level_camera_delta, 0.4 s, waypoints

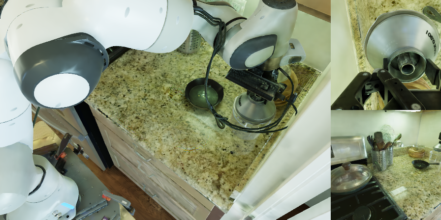R 292 640 490, 17 99 3, -73 11 67, 56. Camera 852, 0 83 56, 100 0 0

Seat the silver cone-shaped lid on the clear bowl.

R514511507500500499460
